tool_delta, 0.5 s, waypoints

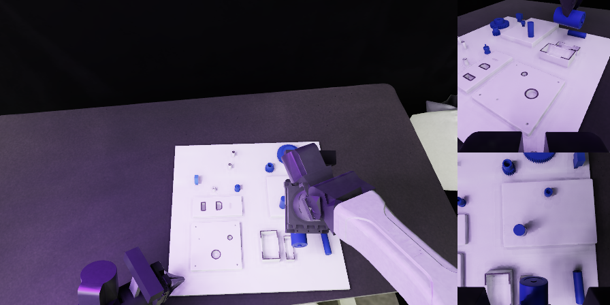R 142 720 306, -1 91 40, 100 2 -1, 27. L -107 798 224, 75 38 54, 58 2 -81, 0. Camera 814, 0 82 57, 100 0 0

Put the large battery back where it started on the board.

R477536537501496494473 L490504499500496498500
